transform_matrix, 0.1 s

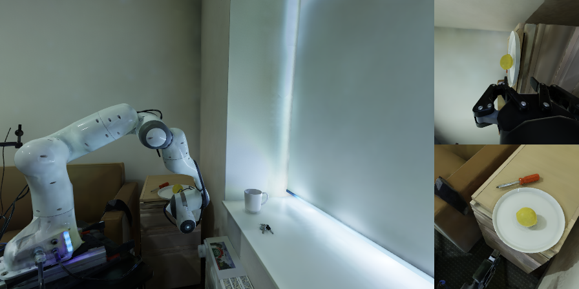R 610 74 52, 57 82 -7, -3 -6 -100, 65. Camera -214 -848 562, 79 60 -13, 61 -79 0
matrix: 0.820 -0.030 0.572 0.610 -0.572 -0.064 0.817 0.074 0.012 -0.998 -0.070 0.052; gripper: 0.065

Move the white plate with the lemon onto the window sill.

matrix: 0.775 -0.008 0.632 0.622 -0.632 0.006 0.775 0.072 -0.010 -1.000 -0.001 0.049; gripper: 0.066
